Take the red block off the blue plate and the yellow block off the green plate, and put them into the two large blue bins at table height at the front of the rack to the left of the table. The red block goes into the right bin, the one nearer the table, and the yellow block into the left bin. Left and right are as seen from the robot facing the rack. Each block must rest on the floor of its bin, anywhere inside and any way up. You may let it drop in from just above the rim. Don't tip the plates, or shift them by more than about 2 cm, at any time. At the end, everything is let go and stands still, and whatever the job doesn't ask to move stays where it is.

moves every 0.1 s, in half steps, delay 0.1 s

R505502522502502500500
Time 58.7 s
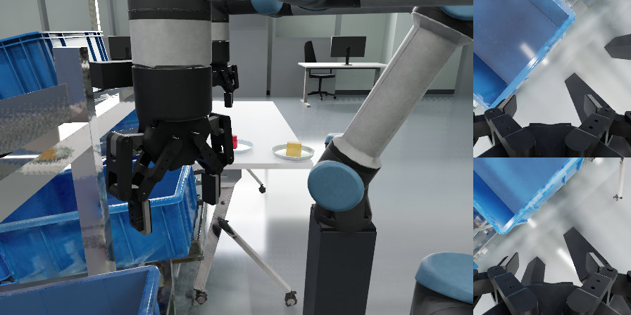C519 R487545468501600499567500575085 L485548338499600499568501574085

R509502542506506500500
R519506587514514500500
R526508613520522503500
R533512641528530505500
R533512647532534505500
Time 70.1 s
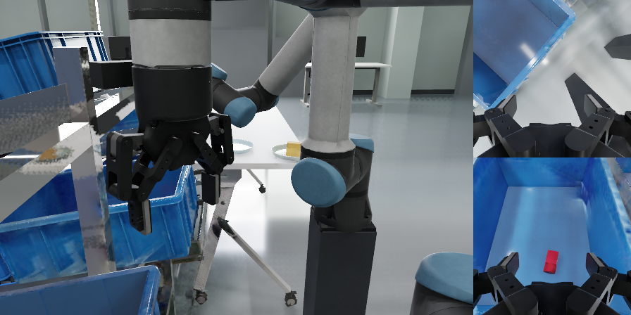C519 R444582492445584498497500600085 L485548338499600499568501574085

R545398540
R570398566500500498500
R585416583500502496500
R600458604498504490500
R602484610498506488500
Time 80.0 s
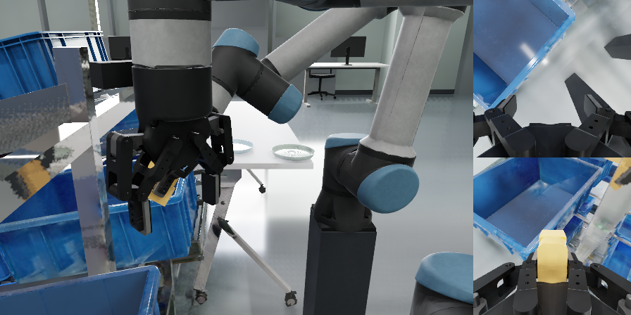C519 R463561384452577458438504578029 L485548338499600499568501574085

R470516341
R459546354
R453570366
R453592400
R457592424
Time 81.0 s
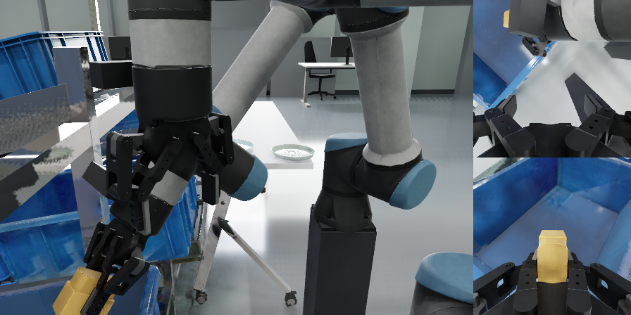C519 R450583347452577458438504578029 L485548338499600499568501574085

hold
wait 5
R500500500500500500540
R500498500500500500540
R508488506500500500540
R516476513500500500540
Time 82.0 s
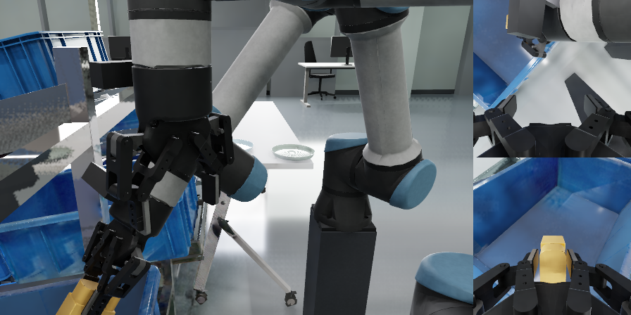C519 R450583347452577458438504578048 L485548338499600499568501574085

R529456525500500500537
R537442533500500500525
R545430540500500500514
R547424542
R537438535
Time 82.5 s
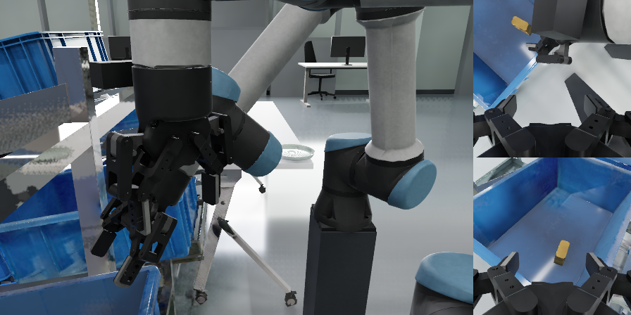C519 R458571354452577458438504578085 L485548338499600499568501574085

R529452527
R514480514
R508490508
R502500504
hold
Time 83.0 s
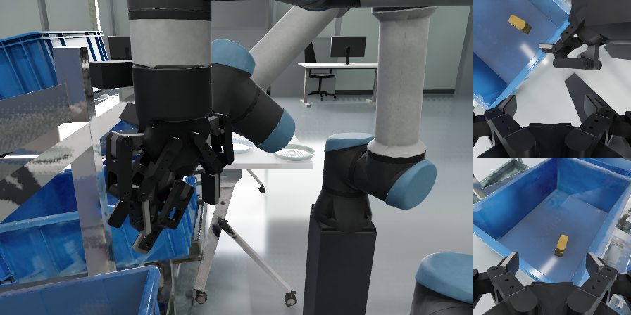C519 R461565357452577458438504578085 L485548338499600499568501574085

hold
hold
hold
hold
hold
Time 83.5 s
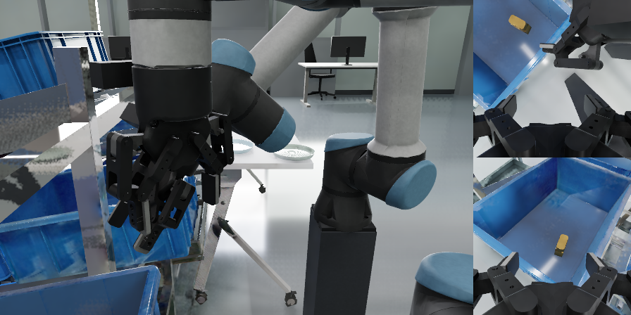C519 R461565357452577458438504578085 L485548338499600499568501574085

hold
hold
hold
hold
hold
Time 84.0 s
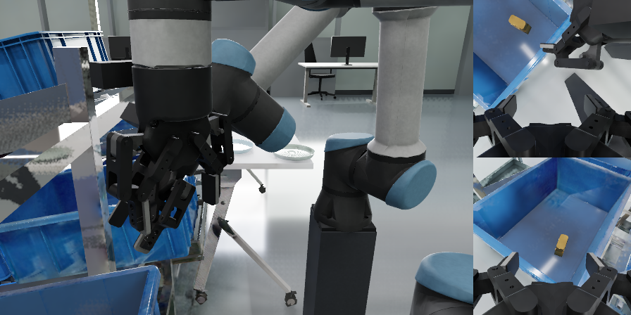C519 R461565357452577458438504578085 L485548338499600499568501574085

done
